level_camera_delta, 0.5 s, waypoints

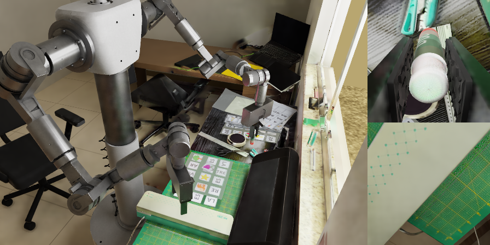R -16 818 690, 1 100 0, 31 0 -95, 94. L 341 827 1105, 0 100 1, -78 1 -62, 20. Base. Camera 957, 0 56 83, 100 0 0

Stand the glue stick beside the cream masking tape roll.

R500500500500500500501 L533523532498501498495 B500500500
